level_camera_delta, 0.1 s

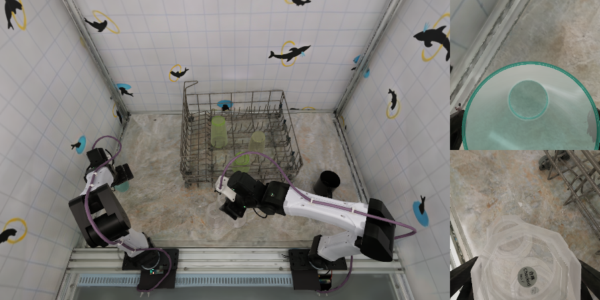R -8 795 337, -54 79 30, 45 -3 89, 70. L -474 890 474, -24 89 39, 85 1 52, 95. Camera 971, -1 82 57, 100 2 0

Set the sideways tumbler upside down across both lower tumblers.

R499510499500500501494 L496491508503500501501
